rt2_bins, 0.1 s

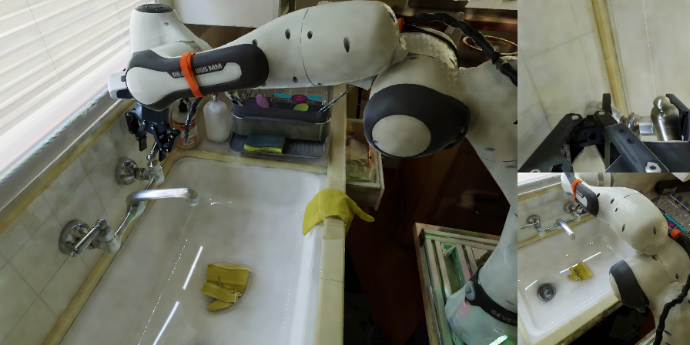R 802 -135 334, 23 2 -97, -96 19 -22, 55. Camera 391 433 828, 18 -73 -66, -97 -24 0

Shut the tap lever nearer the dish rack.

0 128 128 128 128 128 129 97
